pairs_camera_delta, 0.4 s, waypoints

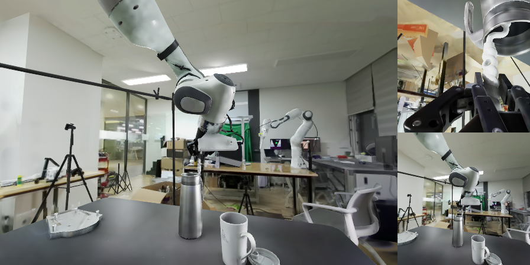R 0 108 671, -21 76 61, -95 -2 -31, 22. Camera 353, 0 -100 8

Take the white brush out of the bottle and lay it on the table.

position x=-7 y=-73 z=+9 rotation rx=+0.0 ry=+0.0 rz=+0.4 grip=-21
